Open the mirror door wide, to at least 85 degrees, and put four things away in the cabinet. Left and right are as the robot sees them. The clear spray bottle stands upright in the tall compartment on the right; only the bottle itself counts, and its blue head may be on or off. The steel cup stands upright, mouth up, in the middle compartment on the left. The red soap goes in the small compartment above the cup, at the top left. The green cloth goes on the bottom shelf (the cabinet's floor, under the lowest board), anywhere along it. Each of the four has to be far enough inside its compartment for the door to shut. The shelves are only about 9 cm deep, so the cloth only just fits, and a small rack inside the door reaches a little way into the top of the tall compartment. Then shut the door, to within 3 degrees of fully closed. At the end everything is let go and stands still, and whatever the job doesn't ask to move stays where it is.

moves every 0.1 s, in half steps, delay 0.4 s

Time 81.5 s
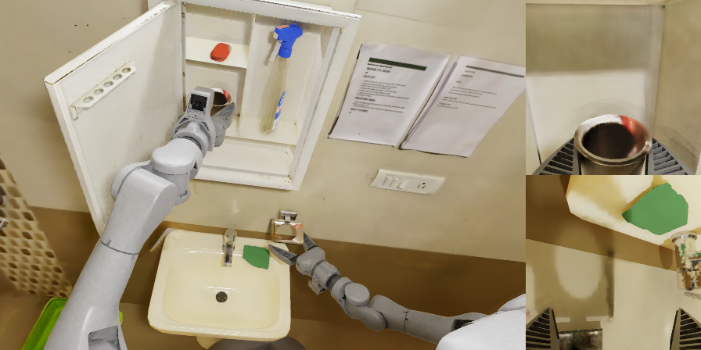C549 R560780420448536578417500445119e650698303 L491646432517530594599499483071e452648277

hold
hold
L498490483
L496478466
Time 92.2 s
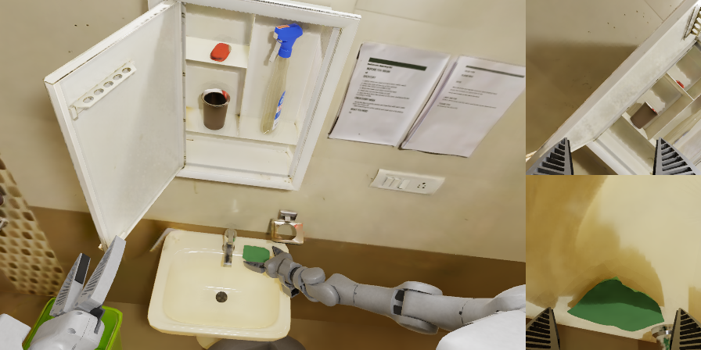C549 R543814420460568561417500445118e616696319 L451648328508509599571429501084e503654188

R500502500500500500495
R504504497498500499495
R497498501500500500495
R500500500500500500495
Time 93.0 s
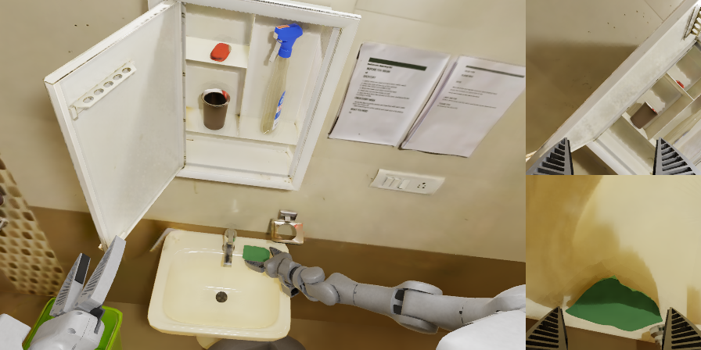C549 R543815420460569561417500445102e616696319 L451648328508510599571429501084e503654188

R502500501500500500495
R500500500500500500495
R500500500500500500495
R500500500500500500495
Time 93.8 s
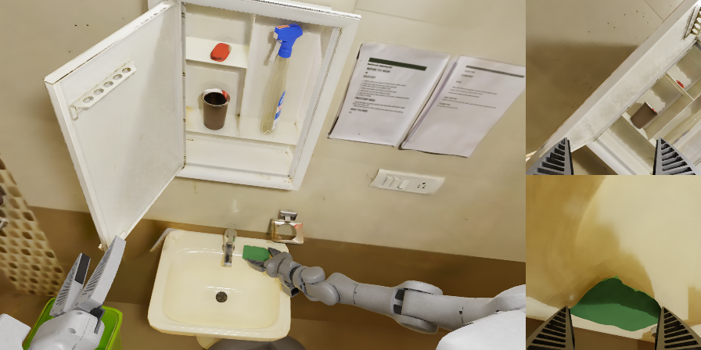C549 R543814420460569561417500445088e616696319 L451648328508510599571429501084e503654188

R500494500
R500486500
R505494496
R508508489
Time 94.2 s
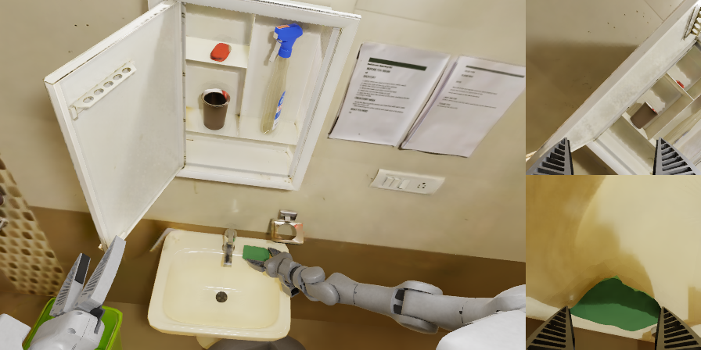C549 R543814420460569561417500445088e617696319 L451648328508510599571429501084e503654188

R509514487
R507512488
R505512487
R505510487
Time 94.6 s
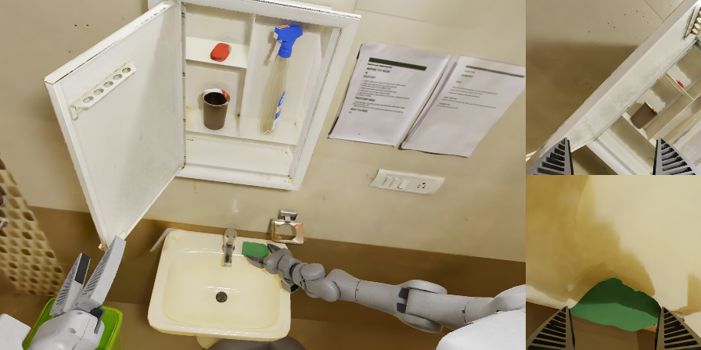C549 R542811422459568561417500444088e619696320 L451648328508510599571429501084e503654188

R505508491
R505504496
R503502499
hold
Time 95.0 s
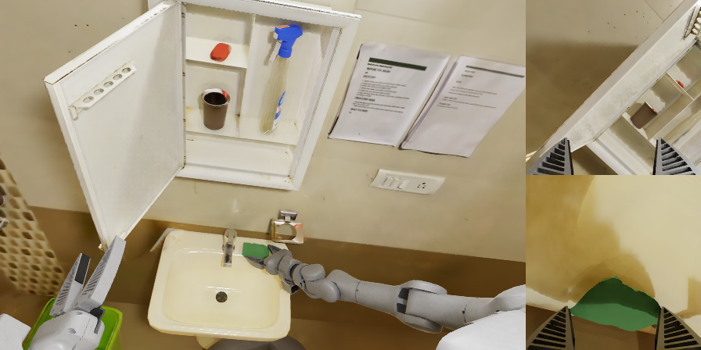C549 R542812421459568561417500444088e619696320 L451648328508510599571429501084e503654188

hold
hold
hold
R501480489
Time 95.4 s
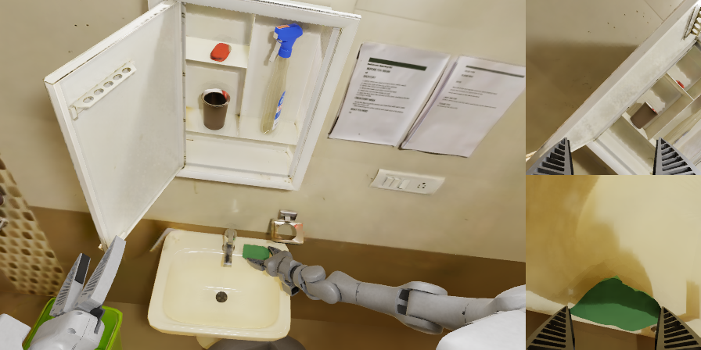C549 R543812420460568561417500445088e621697319 L451648328508510599571429501084e503654188

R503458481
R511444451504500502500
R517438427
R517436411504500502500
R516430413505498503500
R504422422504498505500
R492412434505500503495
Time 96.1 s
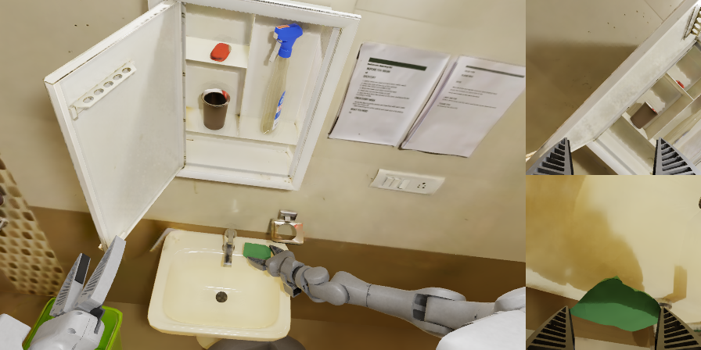C549 R543802414460567562416500445088e633698316 L451648328508510599571429501084e503654188

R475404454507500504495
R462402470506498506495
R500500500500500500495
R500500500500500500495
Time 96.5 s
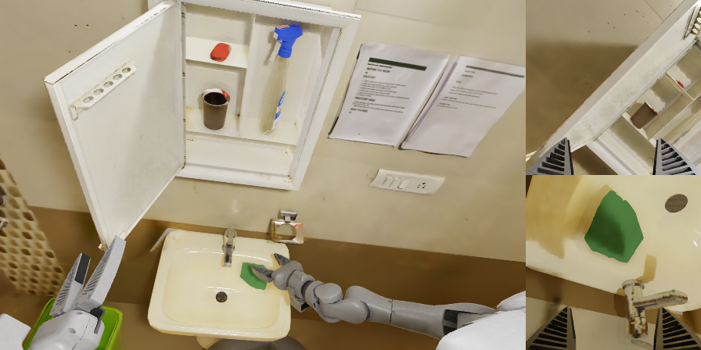C549 R544786399458564565416500446084e649697309 L451648328508510599571429501084e503654188

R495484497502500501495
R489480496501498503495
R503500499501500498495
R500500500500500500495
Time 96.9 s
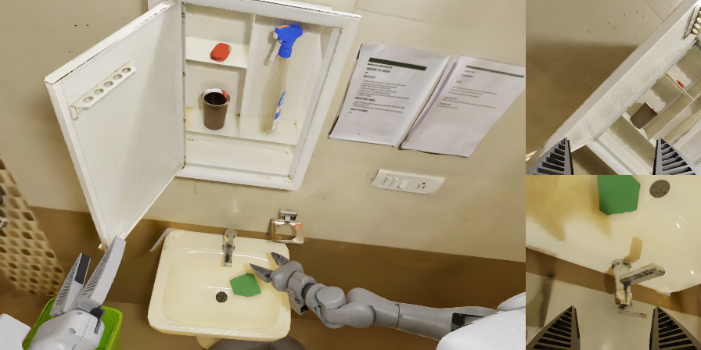C549 R541776395457562566416500446075e652697307 L451648328508510599571429501084e503654188

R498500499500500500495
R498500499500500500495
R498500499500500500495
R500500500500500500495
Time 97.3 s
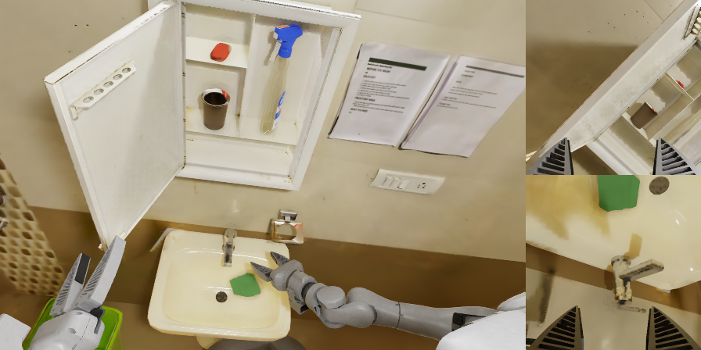C549 R540774395457561567416500446067e652696307 L451648328508510599571429501084e503654188

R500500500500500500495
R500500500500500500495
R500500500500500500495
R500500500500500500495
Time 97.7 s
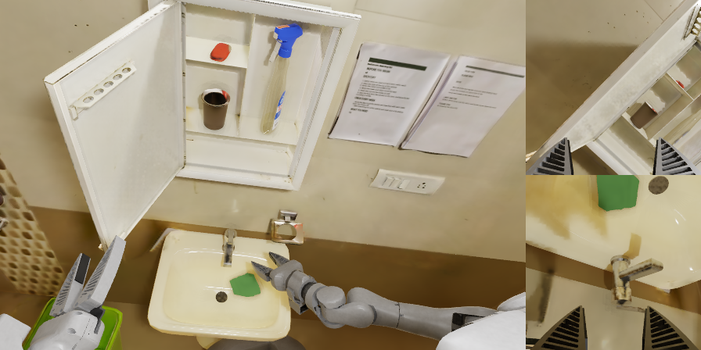C549 R540774395457561567416500446059e652697307 L451648328508510599571429501084e503654188

R500500500500500500495
R500500500500500500495
R500500500500500500495
R500500500500500500495
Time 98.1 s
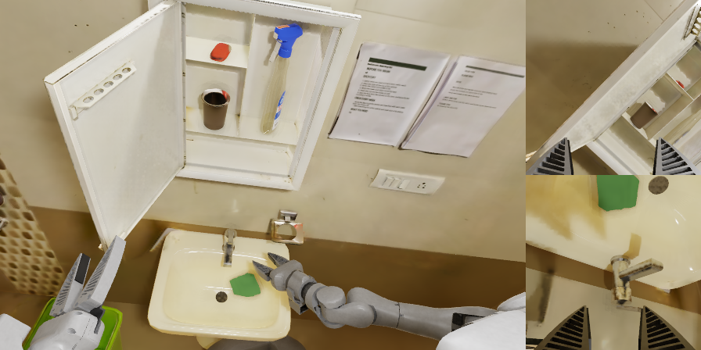C549 R540774395457561567416500446051e652697307 L451648328508510599571429501084e503654188

R500500500500500500495
R500500500500500500495
R500500500500500500495
R500500500500500500495
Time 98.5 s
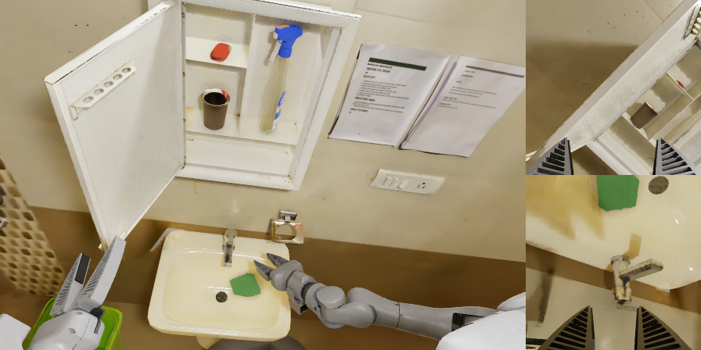C549 R540774395457561567416500446043e652697307 L451648328508510599571429501084e503654188

R500500500500500500495
R500500500500500500495
R500500500500500500495
R500500500500500500495
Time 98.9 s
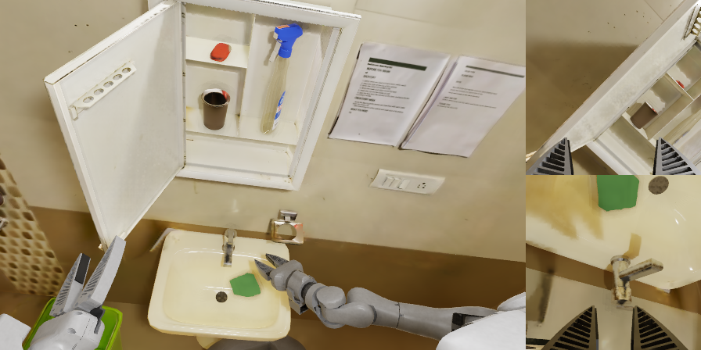C549 R540774395457561567416500446035e652697307 L451648328508510599571429501084e503654188

R500500500500500500495
R500500500500500500495
R500500500500500500495
R500500500500500500495
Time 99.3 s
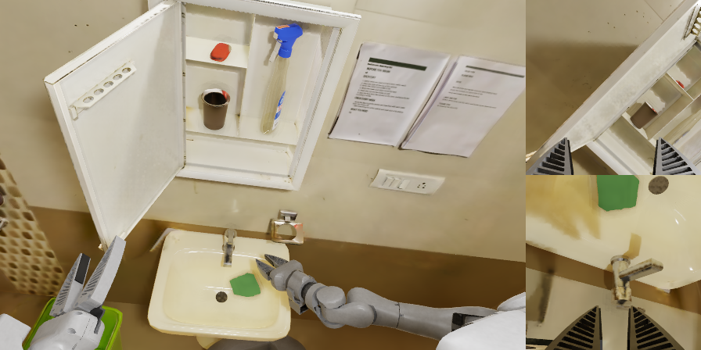C549 R540774395457561567416500446027e652697307 L451648328508510599571429501084e503654188

R500500500500500500495
R500500500500500500495
R500500500500500500495
R500500500500500500495
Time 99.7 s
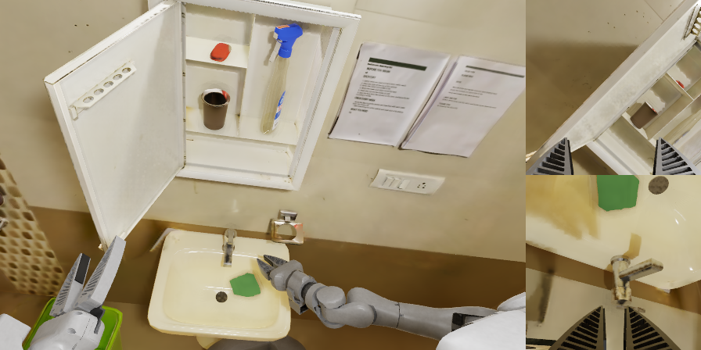C549 R540774395457561567416500446018e652697307 L451648328508510599571429501084e503654188

R500500500500500500495
R500500500500500500495
hold
hold
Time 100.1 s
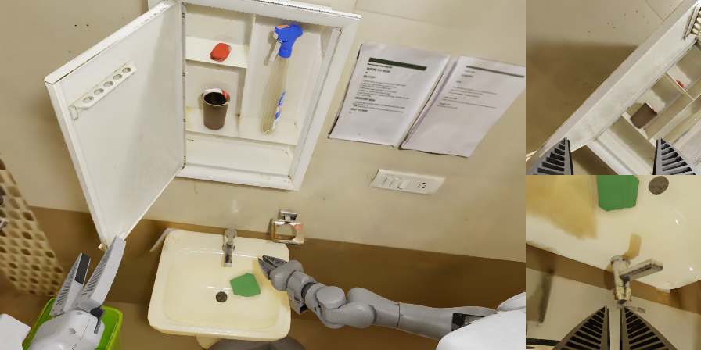C549 R540774395457561567416500446009e652697307 L451648328508510599571429501084e503654188

hold
R501520494493502501512
R502540488485504503512
R502556483478504506529
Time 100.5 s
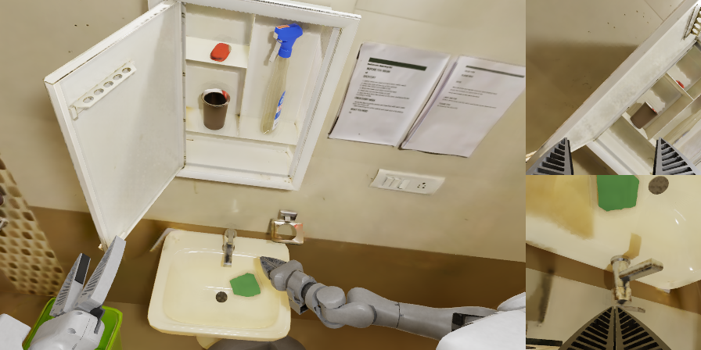C549 R540774395457561567416500446000e652697307 L451648328508510599571429501084e503654188

R504566480476506507522
R503548486481506506512
R501548485481506506524
R502560480476506507522
R503550486481506506512
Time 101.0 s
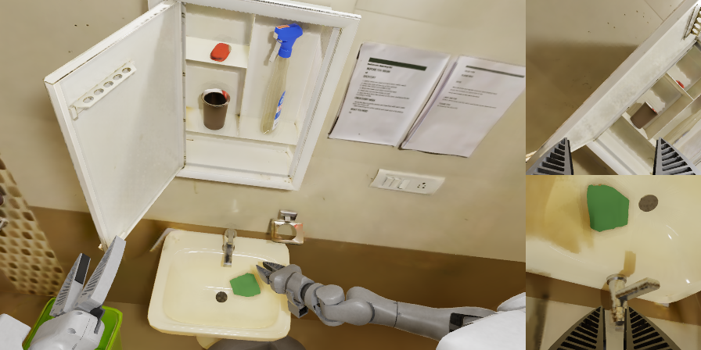C549 R541783392457567560415491448024e651697307 L451648328508510599571429501084e503654188

R502548488481506506523
R500558484476506507522
R499546493481504506512
R495542504484504505517
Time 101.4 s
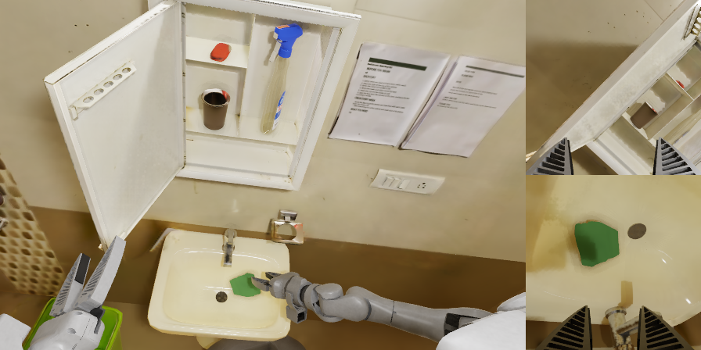C549 R542795388456574551413480454050e648698306 L451648328508510599571429501084e503654188

R491552504483506507516
R493532510488504505509
R486524517495502504506
R484528521498502504505
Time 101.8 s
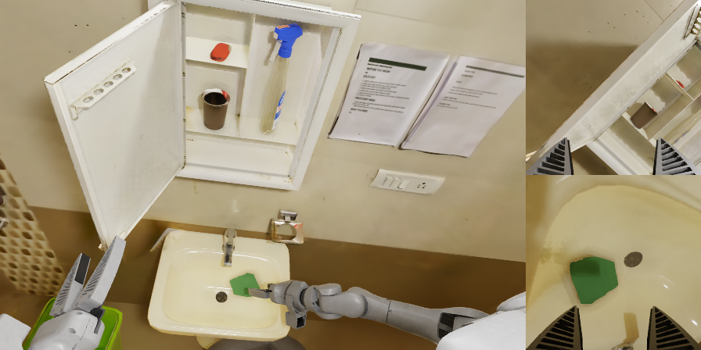C549 R543807382455580540413471461074e644699307 L451648328508510599571429501084e503654188

R486520517
R482514515
R481514519
R481512519
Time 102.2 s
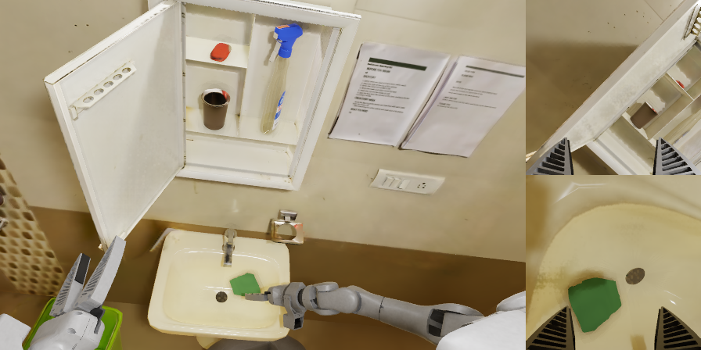C549 R542816382454582534413465466088e638699309 L451648328508510599571429501084e503654188

R481504517
R485502515
R485502515
R487500516
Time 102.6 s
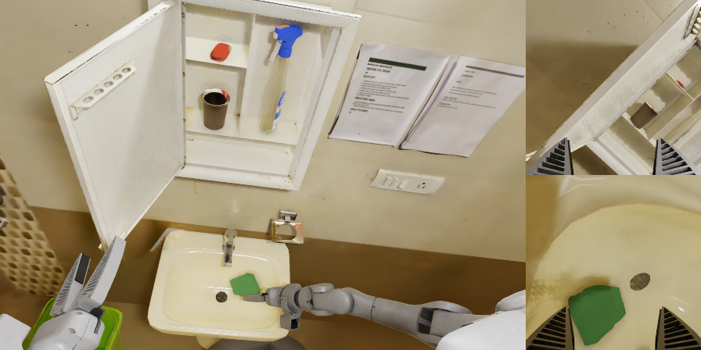C549 R541822383454582534412465467088e632700310 L451648328508510599571429501084e503654188

R487498516
R487498516
R485500515
R485500515
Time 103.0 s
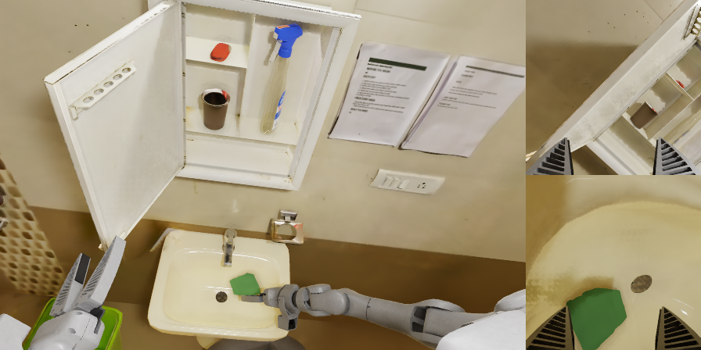C549 R540824384454582534412465467088e628700311 L451648328508510599571429501084e503654188

R488496514
R491490513
R491490513
R492490511
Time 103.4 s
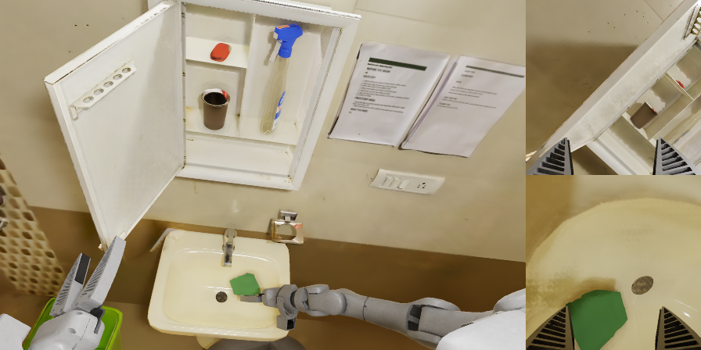C549 R539826384454582534412465467088e626699311 L451648328508510599571429501084e503654188

R492492511
R493494510
R497496505
hold
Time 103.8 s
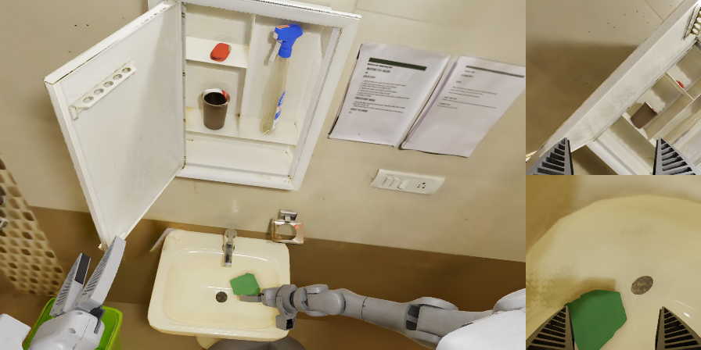C549 R539826384454582534412465467088e625699312 L451648328508510599571429501084e503654188

hold
hold
hold
R499504502
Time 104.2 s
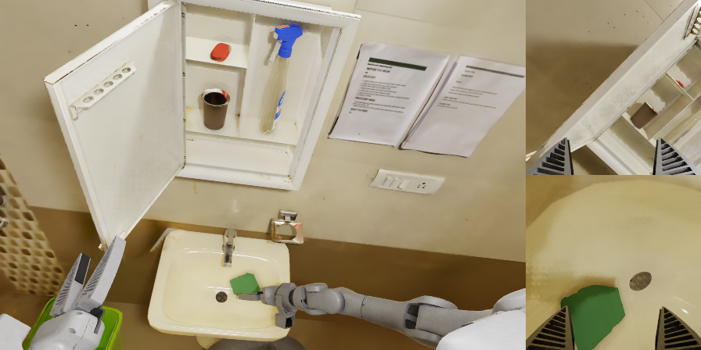C549 R538825386454582535413465466088e624699312 L451648328508510599571429501084e503654188

R496506503
R494504503
R492504502
R492506502
R492504502
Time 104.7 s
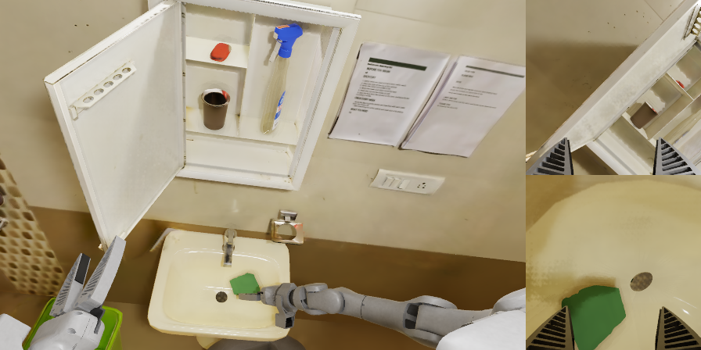C549 R538826386454582535413465466088e624699312 L451648328508510599571429501084e503654188

R494504503
R494506503497500501500
R494504503
R492504502
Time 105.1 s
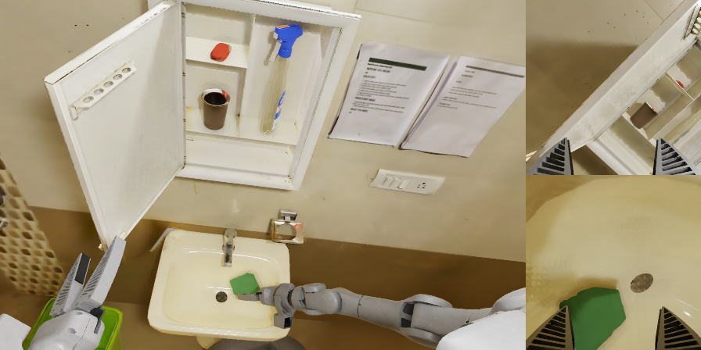C549 R537827386454582535413465466088e621699313 L451648328508510599571429501084e503654188

R491506500
R492504502
R492504502
R492506502
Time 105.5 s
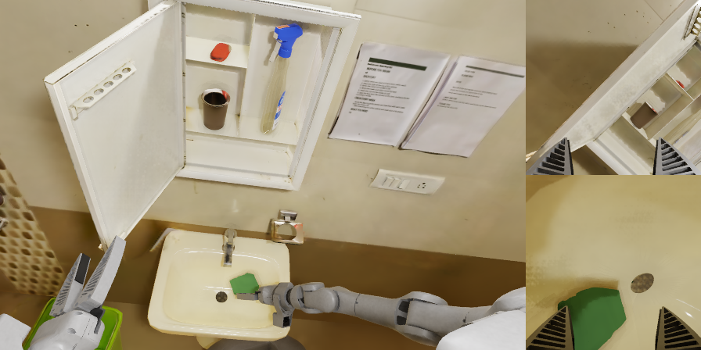C549 R536829387454582534413465467088e618698314 L451648328508510599571429501084e503654188

R492504502
R493502505
R494504506
R497504505
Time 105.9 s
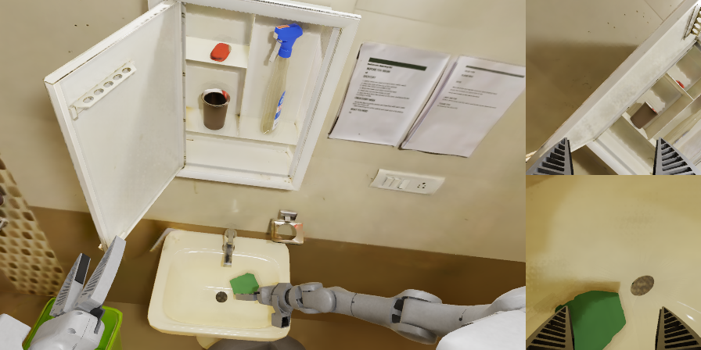C549 R536830387454582534413464467088e614697315 L451648328508510599571429501084e503654188

R498500504
hold
R499498502
R504500502
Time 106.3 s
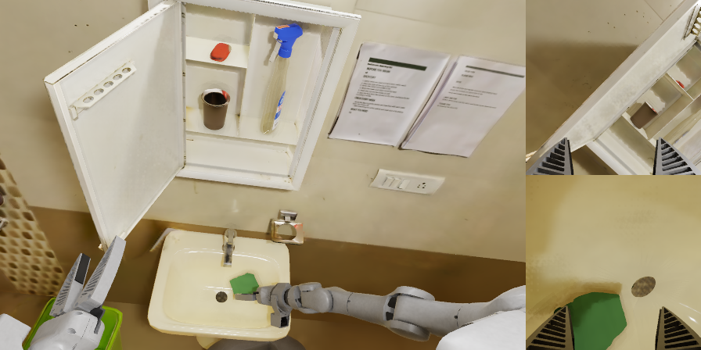C549 R535831387454582533413464467088e610696315 L451648328508510599571429501084e503654188

R504502502
R502502501
R501498503
R501498503
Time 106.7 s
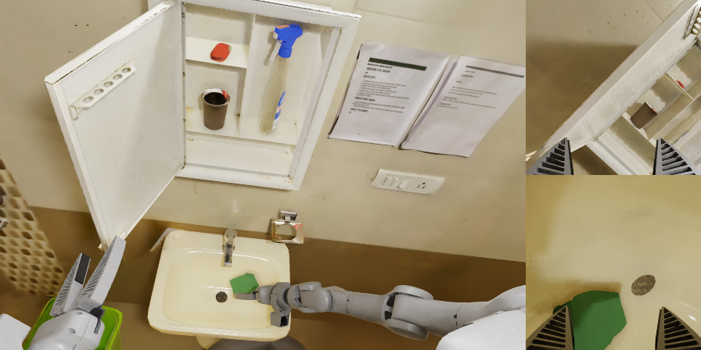C549 R535831388454582534413464467088e609695316 L451648328508510599571429501084e503654188

R504502500
R505504498
R503502499
R502500501
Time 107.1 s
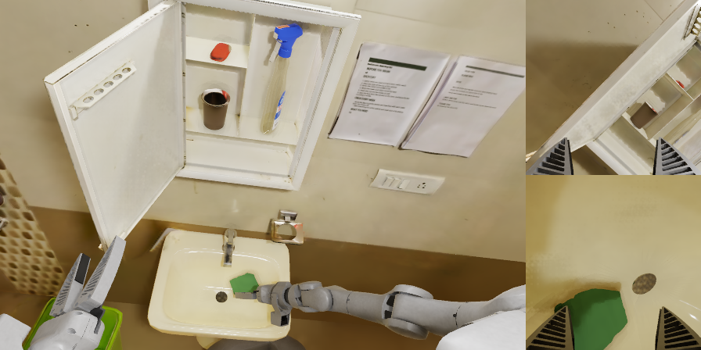C549 R535831389453582534413464467088e609695316 L451648328508510599571429501084e503654188

R502500501
R503500504
R504500502
R503500504500502500500
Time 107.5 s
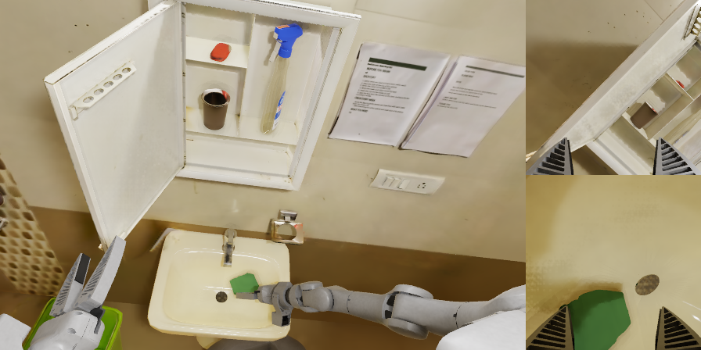C549 R536832389454582534413464467088e609695316 L451648328508510599571429501084e503654188

hold
R504502502
R504500505
R504498505
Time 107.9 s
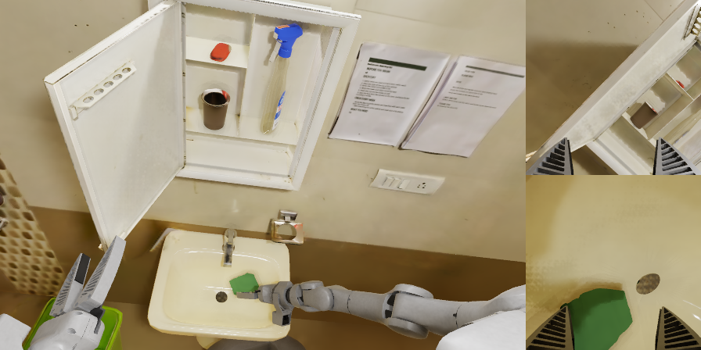C549 R537832389453582534413464467088e609695316 L451648328508510599571429501084e503654188

R502498505
R506502501
R504502500
hold
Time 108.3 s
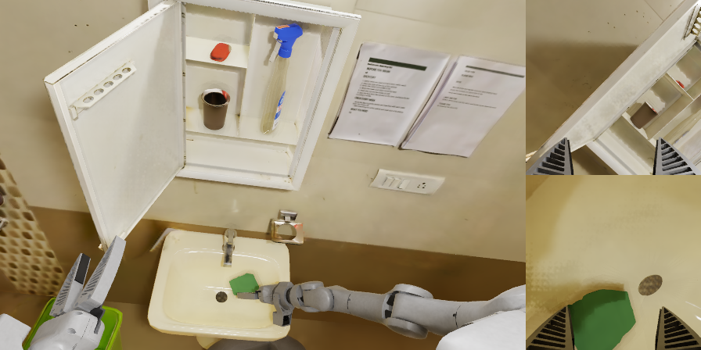C549 R537832389454582534413464467088e609695316 L451648328508510599571429501084e503654188

hold
hold
hold
R507482495
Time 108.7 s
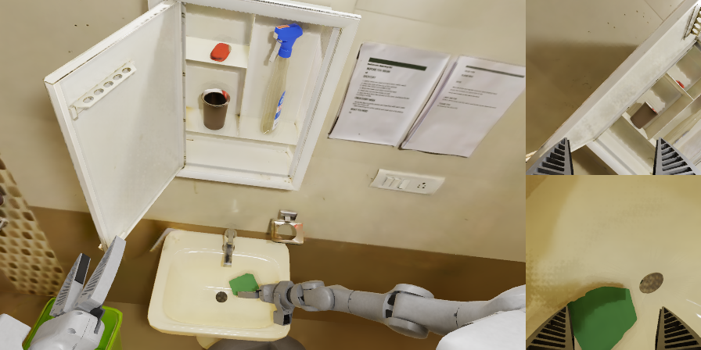C549 R538832390454582534413465467089e610695317 L451648328508510599571429501084e503654188

R518466487
R539470466499500497500
R544474460
R543468462503504490494
R545462463506504485494
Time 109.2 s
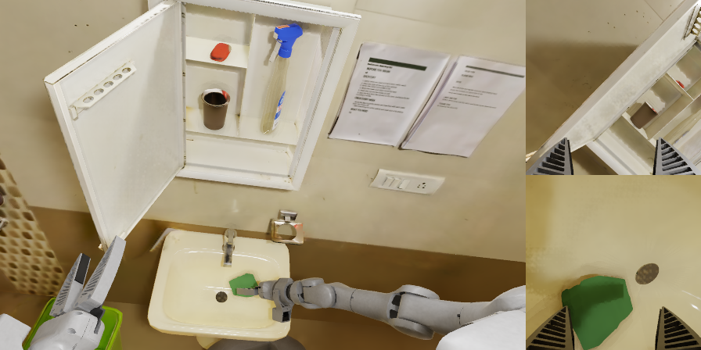C549 R537828392453581535413464467089e615697316 L451648328508510599571429501084e503654188

R541456458509504484488
R545456463511506481492
R543456462511506479487
R541454463513506480491
